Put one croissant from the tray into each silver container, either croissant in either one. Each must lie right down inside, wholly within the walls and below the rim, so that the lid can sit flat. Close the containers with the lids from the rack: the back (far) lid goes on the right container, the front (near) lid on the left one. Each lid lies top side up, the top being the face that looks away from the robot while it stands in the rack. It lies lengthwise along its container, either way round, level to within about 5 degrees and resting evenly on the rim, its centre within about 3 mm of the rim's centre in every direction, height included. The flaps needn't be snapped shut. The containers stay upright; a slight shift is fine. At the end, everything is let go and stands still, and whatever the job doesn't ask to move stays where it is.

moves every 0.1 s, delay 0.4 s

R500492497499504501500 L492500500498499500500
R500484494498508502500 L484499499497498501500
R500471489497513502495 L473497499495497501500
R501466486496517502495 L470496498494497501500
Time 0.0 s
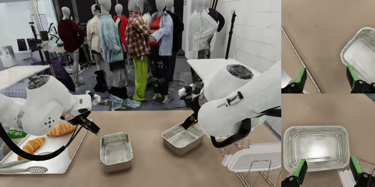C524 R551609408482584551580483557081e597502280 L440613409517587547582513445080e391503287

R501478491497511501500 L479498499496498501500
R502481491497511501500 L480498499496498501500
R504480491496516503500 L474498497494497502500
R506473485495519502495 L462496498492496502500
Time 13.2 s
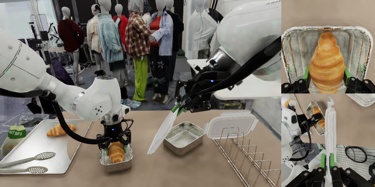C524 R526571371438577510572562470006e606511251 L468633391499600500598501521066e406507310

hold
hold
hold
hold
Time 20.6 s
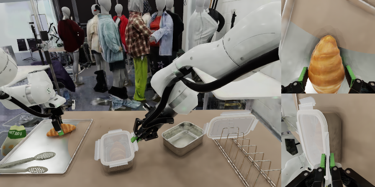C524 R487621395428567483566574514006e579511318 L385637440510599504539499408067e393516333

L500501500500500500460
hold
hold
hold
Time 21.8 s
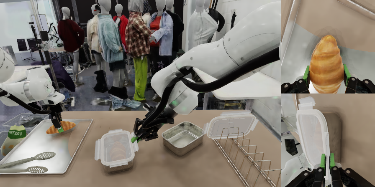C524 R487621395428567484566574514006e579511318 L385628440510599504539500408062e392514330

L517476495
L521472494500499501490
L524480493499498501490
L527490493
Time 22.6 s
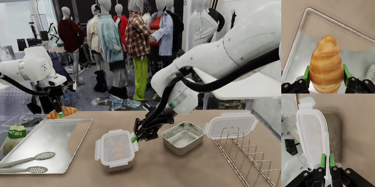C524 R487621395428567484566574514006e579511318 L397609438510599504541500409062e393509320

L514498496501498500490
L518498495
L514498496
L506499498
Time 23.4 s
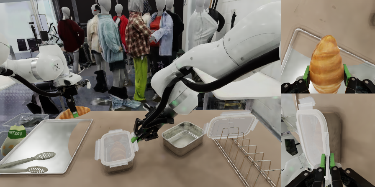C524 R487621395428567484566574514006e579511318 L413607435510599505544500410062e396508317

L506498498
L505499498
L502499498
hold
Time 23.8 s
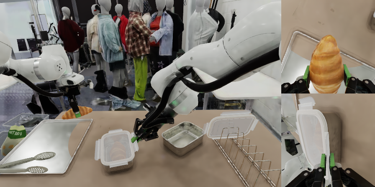C524 R487621395428567484566574514006e579511318 L416607434509599505545500411062e396508317

hold
hold
hold
hold
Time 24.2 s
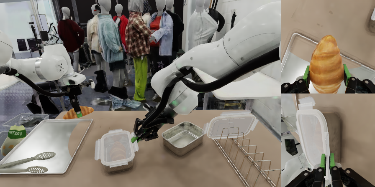C524 R487621395428567484566574514006e579511318 L417607434509599505545500411062e396508317

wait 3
R500501500500501500531
R500501500500501500531
R500500500500500500530
R498496500501499501521
R499497501500500501512
hold
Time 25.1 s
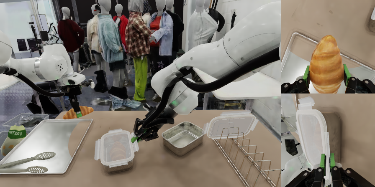C524 R487622395428568484566574513016e579511318 L417607434509599505545500411062e396508316

hold
hold
hold
hold
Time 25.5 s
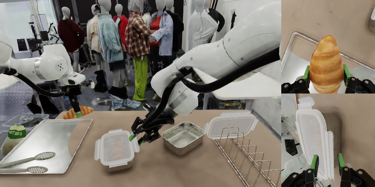C524 R487622395427567484566574513037e579511318 L417607434509599505545500411062e396508316

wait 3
R510491502 L508500498500499500490
R519483503 L515500497
R526474503499503498500 L522499496
R524473500497507495500 L522500496500499500490
R521473499496508494500 L522500496
R521473500496509494500 L524500496
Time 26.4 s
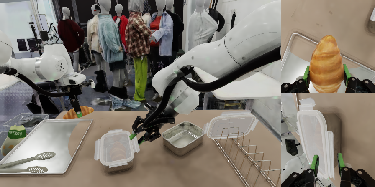C524 R490618397427566485565575513036e581510315 L420607433509600505546500411062e397508316

R522472501495511493500 L525499496500499500490
R517477499495510494500 L521499497
R516476498495510493500 L521500497500498500490
R519476501495511493500 L523501497
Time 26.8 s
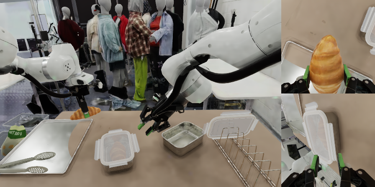C524 R499606398430570490571571502036e586506306 L429607431509600504546500411062e399507316

R518476501496510493500 L523500497
R517474499495510494500 L524500497
R520477500494512493500 L524500497500499500490
R518480501496510494500 L522500497
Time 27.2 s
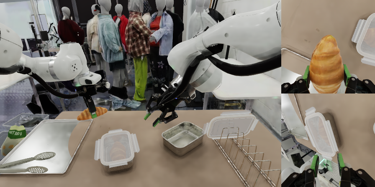C524 R507595398436576495576563485036e590503297 L439606429509600504548500412062e400508315

R521481500496511493500 L524500497500499500490
R525484501494513492500 L527500497
R520488501496509494500 L522500497500499500490
R521489500496509494500 L523500497
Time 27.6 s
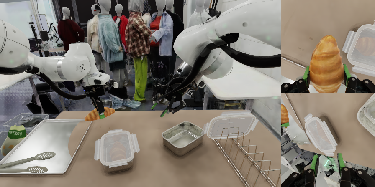C524 R514584399441581500577556469036e593502290 L449606427509600504549500413062e402508316

R527494502494513492500 L524499497500498500490
R537493502493515490500 L535499494
R535493500494514492500 L537500494
R535500501494514491500 L532500495500498500490
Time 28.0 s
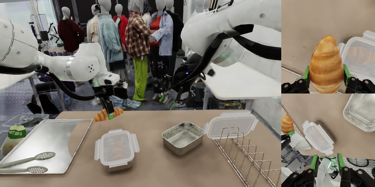C524 R523579399449586503575547454036e595502284 L457606426509600505550500413062e405509317

R535502502494514491500 L532499495
R536501502494514491500 L535500494
R535501502494514492500 L535500495500499500490
R535501501494514492500 L534500496
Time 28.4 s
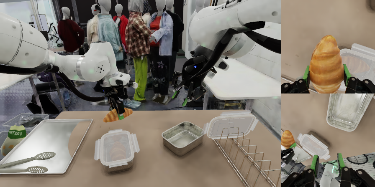C524 R538577400461592504568532434036e595502282 L472606423509599505552500415062e408510319

R535501501494514492500 L533499495500498500490
R535501502494514491500 L534499494
R535502503494514491500 L534500494
R535502504494514492500 L534500494500498500490
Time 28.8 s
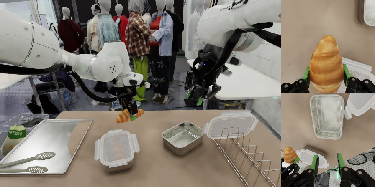C524 R553578401472596503555518419036e594502282 L486606421509599506553500415062e413512321

R535502503494513492500 L533499495
R536501502494513492500 L534499495
R534501503494514492500 L534500495499499500490
R535501503494514492500 L534500495
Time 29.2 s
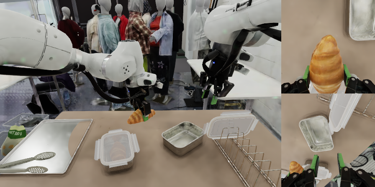C524 R568579402484599499538505408036e594502283 L500605418509599506555500417062e418515324

R536501503493514492500 L534499495500498500490
R529501503494511493500 L534499494
R522500503496508495500 L535501494
R509500502499504497500 L534503495
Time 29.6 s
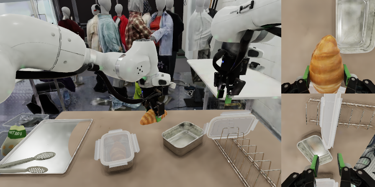C524 R583579402494600493518494402036e594502288 L514605415508599506556500417062e424520327

R503499501 L532503496
L520502498
L516502499
L514502499
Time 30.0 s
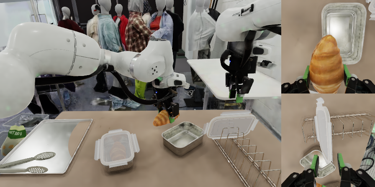C524 R593579403500599487505487401036e594503292 L528605412508599506557500418062e431525329

L518503497
L515503497
L509501500
L506500501
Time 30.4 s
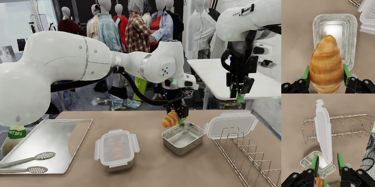C524 R593579403500599487505487401036e594503292 L536606411508599506557500418062e436531331

L507501500
L509501499
L509502499
L508501499
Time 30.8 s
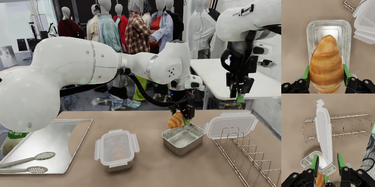C524 R592579403501599488505488401036e594503292 L540607410508599506557500418062e440534332

L505501500
L502500501
hold
hold
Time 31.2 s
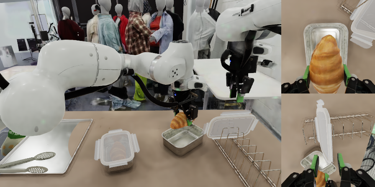C524 R592579403501599488505488401036e594503292 L543607410508599506557500418062e441536333

hold
hold
hold
hold
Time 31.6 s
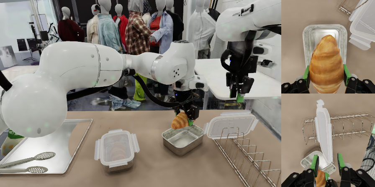C524 R592579403501599488505488401036e594503292 L544607410508599506558500418062e442537333

hold
R500504498504500500500 L501509500
R500508496508500500500 L501517501
R500514490515500501500 L502529502
R500516487518499502500 L501534502
R501521487519499502500 L500536502
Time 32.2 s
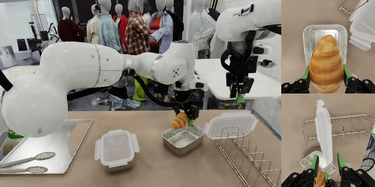C524 R592580404501599489505489401036e594503289 L544608410508599506558500418062e442538333

R500523489519500501500 L500535501
R499523497511500501500 L500530501
R499522500504499501500 L500526500
R499513505 L500516501
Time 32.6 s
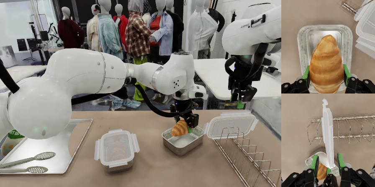C524 R593586400499599512506512401036e593503276 L544621410508600505557500418062e443540335

R500507505 L499509501
R500501499500500500464 L499502501500499500514
R500499499500500500464 L499500500500499500510
R500499499500500500466 L500500500500499500510
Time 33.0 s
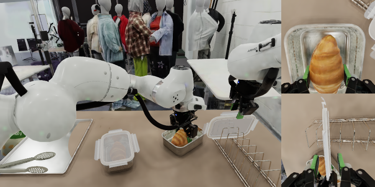C524 R593594400498598522506522403036e592504268 L544632410508600505557500418062e444543336

R500499499500500500475 L500500500500500500506
R500499499500500500484
R500499499500500500494
R500499499500500500494
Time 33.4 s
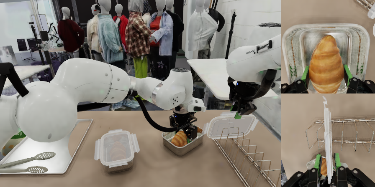C524 R593595400498598522506522403016e593504269 L544633411508600505558500418072e444543336

R500500499500500500494
hold
hold
hold
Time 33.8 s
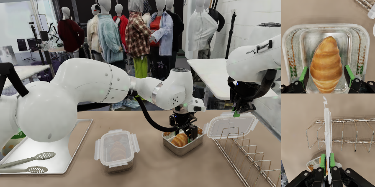C524 R593594400499598522506522403006e592504269 L544633411508600505558500418072e444542336

hold
R500493499 L499487499
R500487499 L498474498
R500476497 L495454497
R500472497 L493446496
R501469497 L482452494
R501470497 L472462491501500499500
R501471497 L465480490
R500471497 L465489489
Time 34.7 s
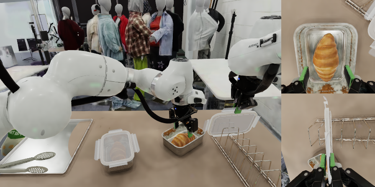C524 R593586399499597523506523403006e592505266 L543617410508599506558500418072e441536333

R492472500502497501494 L467496490501500498500
R485472503503495502494 L468496491501500497500
R473486507505492503494 L466494490
R469498511506491503494 L466494490501500498500
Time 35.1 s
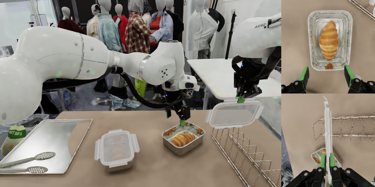C524 R592574398499597522506523403006e592506263 L530605406509599507558500419072e431524327

R467508514507491503494 L468495491
R468507514507490502494 L466496489502501498500
R468505514507490503494 L466495490
R467505514508490503494 L466495490502500498500
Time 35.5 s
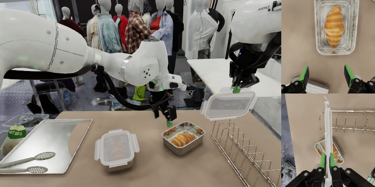C524 R583568400493596529515529406006e593506261 L517603403512599508558500419072e421514319

R468506514508490503494 L467495491
R467506514507491503494 L467495491501500498500
R467506515507491503494 L467495490501501498505
R467506515507490503494 L466495491502501498505
